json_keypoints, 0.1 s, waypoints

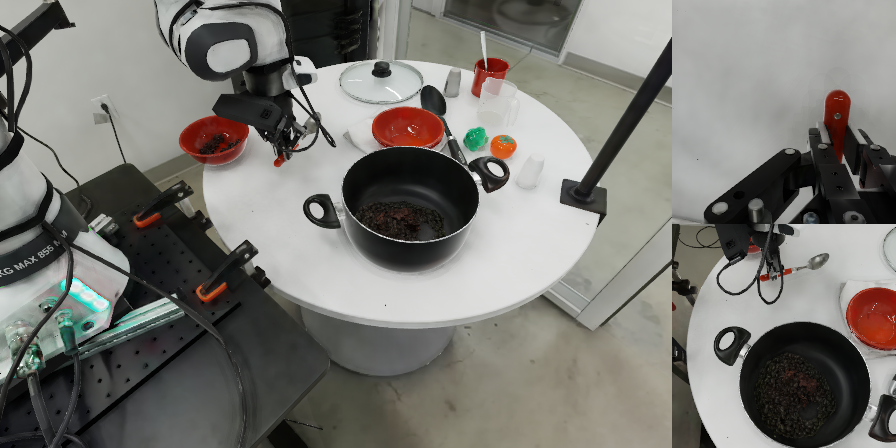R 441 87 57, 2 0 -100, -28 96 -1, 16. Camera 63 -464 579, 45 47 -76, 69 -72 -4
{"arm": {"points": [438.7, 87.4, 177.0, 446.4, 70.4, 57.1, 436.3, 104.6, 56.9]}}

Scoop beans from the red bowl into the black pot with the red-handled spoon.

{"arm": {"points": [455.0, 86.5, 151.8, 462.1, 78.1, 31.9, 455.8, 97.1, 31.9]}}
